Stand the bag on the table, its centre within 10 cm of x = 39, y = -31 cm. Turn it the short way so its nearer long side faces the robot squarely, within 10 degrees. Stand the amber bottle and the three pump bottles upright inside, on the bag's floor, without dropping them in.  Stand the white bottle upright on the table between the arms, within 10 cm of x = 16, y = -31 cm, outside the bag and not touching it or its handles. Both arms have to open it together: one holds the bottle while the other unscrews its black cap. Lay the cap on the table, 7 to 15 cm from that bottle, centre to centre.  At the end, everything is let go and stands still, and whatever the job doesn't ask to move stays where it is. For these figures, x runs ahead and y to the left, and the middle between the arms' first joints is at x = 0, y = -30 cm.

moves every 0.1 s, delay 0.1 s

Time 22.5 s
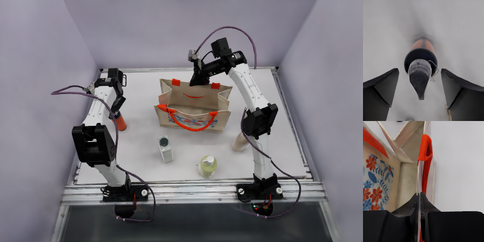C560 R513678402413550503503500600005 L420704378449584518536502593066

R489498490499493504497
R489499491499494504497
R490499492499494504497
R492498494499495504497
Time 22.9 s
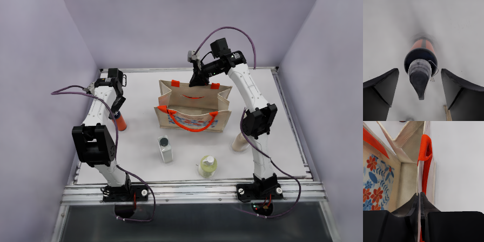C560 R512678401413549500500500600005 L420704378449584518536502593066

R495498497499497503497
R497498499
R499498500
R499498501
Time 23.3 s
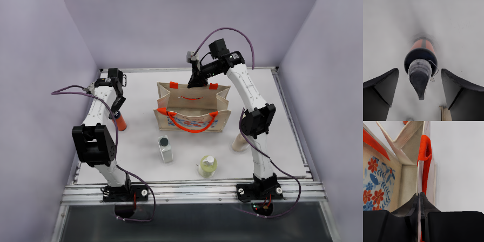C560 R510678399412547496497502600005 L420704378449584518536502593066

hold
hold
hold
hold
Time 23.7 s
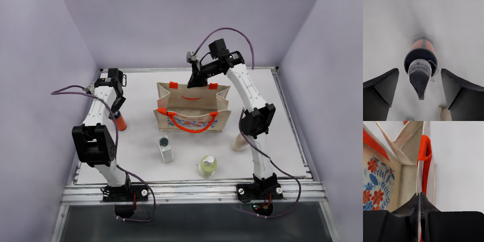C560 R510678399412547496496502600005 L420704378449584518536502593066

hold
hold
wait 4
R501500500500500500540 L500500500500500500460
R501500501500500500540 L500500500500500500460
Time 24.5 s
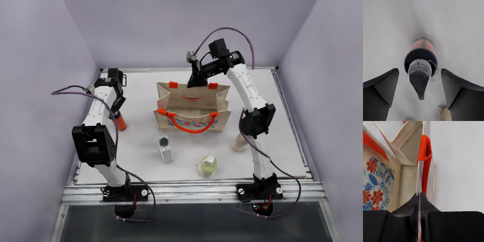C560 R510678399412547496496501600007 L420704378449584518536502593061

R501501501500500500540 L500500500500500500460
R502502501500501499540 L500501499500500500468
R502506501499501498540 L500501498500500500468
R502506501499501498529 L500501499500500500468
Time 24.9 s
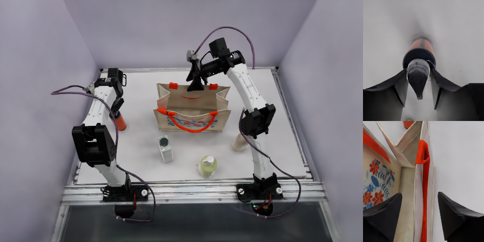C560 R509676399411545496495500600068 L420704379449584519536501593033

R503506501499501498507
R503506501
R502506500
R502504501
